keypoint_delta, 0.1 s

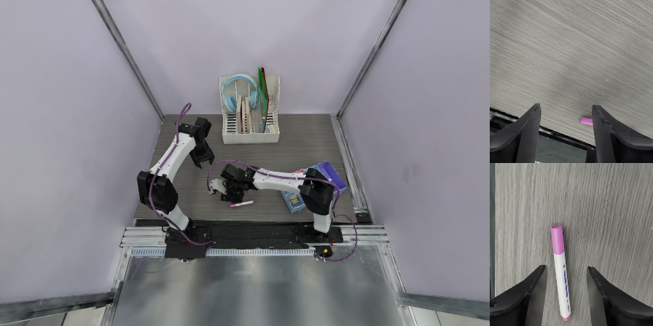R -84 884 324, -50 86 -6, -10 1 99, 34. L -212 796 465, -12 98 18, 87 1 49, 42. Camera 966, -3 86 50, 100 3 0

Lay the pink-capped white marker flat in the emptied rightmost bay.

R496517494509502489501502497 L500500500496500498504500503
